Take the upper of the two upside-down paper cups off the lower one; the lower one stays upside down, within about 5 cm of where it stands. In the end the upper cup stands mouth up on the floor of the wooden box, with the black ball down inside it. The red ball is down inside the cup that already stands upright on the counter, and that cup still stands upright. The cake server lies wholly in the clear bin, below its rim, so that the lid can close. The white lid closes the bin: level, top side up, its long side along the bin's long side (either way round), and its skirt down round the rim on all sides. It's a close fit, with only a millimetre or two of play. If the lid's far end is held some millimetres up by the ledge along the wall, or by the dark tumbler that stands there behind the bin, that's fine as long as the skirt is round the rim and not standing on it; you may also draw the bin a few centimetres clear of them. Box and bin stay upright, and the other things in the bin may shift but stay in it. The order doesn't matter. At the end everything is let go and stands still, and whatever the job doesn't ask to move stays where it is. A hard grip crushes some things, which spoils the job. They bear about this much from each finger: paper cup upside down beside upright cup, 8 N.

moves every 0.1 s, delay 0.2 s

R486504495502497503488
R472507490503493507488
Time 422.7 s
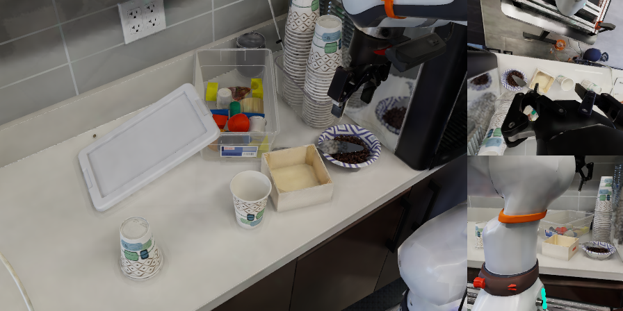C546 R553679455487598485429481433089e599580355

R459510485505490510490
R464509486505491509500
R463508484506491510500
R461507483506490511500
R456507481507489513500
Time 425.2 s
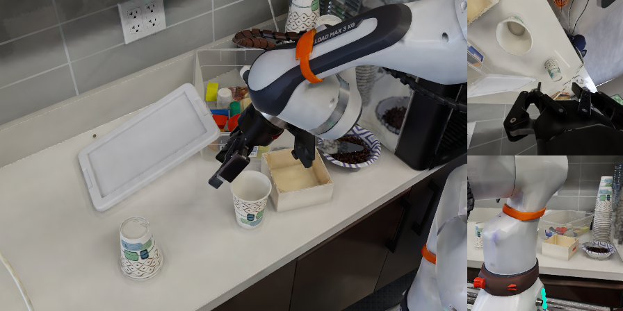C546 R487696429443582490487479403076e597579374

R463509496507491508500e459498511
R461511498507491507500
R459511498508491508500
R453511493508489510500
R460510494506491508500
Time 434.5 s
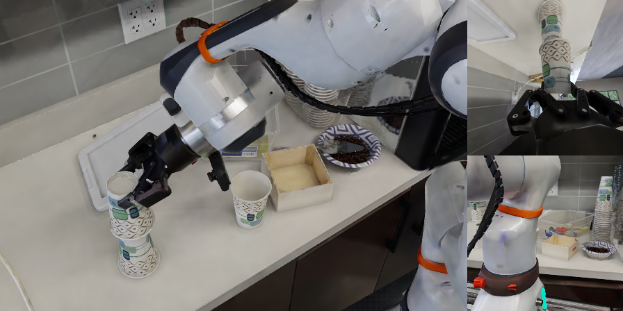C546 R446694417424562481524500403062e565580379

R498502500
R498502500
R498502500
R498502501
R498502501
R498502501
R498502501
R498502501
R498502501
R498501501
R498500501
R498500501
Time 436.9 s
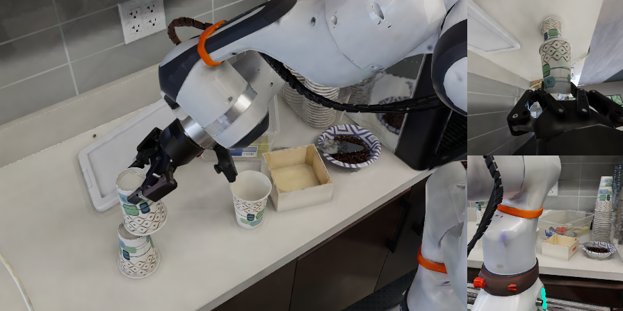C546 R451696422431570483522498402062e567580379

R555489517498508486500
R555490517498508486500
R553490516499508486500
R552491514498508486500
R552492512498507485500
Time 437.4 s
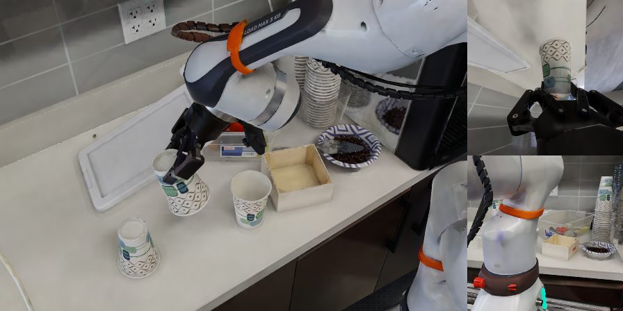C546 R467695432446583488512494401062e579579380

R552493512497507485500
R552494513498507485500
R552495514498508485500
R550495514498508485500
R550496514498507484500
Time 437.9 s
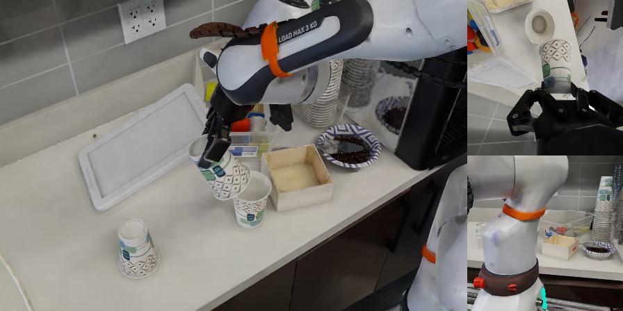C546 R484693440462592492502492400062e587578377

R549496516498507484500
R547496517498507483500
R547499518499508483500
R547501519499508483500
R544504518499507484500
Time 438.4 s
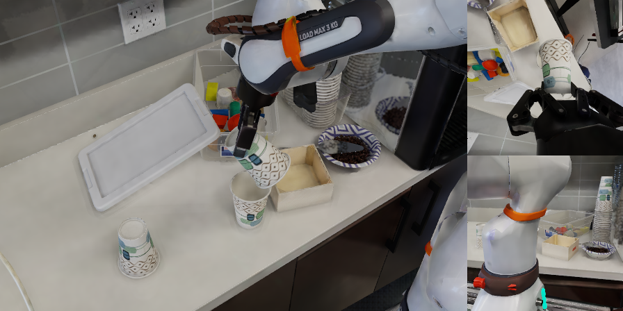C546 R502694447481598493491491401062e589578375

R533504514499505487500
R527506512499505489500
R523507511499504489500
R522507510499504490500
R520506509499503491500
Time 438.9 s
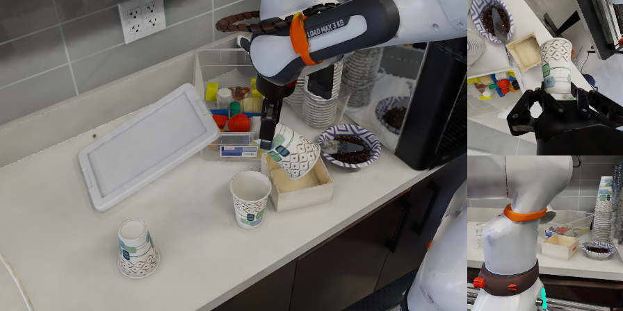C546 R515695453496600493483492402062e588578375

R518505508499503492500
R516504507499502493500
R514503506500502494500
R513502505500502494500
R513502504500502495500
